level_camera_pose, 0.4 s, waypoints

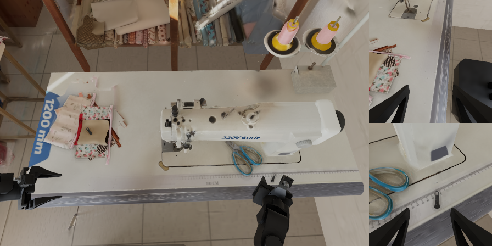R 319 789 121, 32 63 71, 91 1 -41, 58. L -358 709 98, 77 62 17, 21 0 -98, 61. Base. Camera 827, 3 92 40, 100 -3 0
R580697280532563571591501459058 L411677274577562517521500402061 B500500500

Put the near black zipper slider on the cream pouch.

R583699281532563571591501459057 L411677274577562517521501402062 B500500499
